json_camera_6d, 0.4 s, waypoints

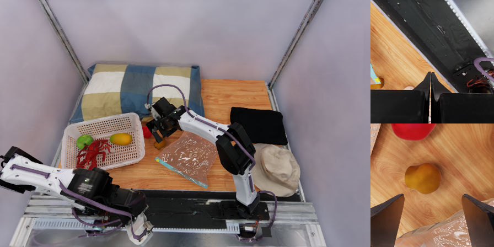R -103 53 942, -43 21 88, 71 -53 47, 80. L -157 280 670, 36 59 72, -68 70 -23, 0. Camera 919, 2 -54 -84
{"right": {"position": [-0.103, 0.053, 0.942], "rotation": [-0.565, -0.822, -0.079, 0.706, -0.530, 0.469], "gripper": 0.080}, "left": {"position": [-0.157, 0.280, 0.670], "rotation": [0.639, 0.411, -0.650, -0.681, 0.695, -0.230], "gripper": 0.000}}

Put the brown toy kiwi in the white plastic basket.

{"right": {"position": [-0.123, 0.061, 0.955], "rotation": [-0.613, -0.774, -0.157, 0.641, -0.604, 0.474], "gripper": 0.080}, "left": {"position": [-0.158, 0.279, 0.670], "rotation": [0.635, 0.418, -0.650, -0.687, 0.690, -0.228], "gripper": 0.000}}
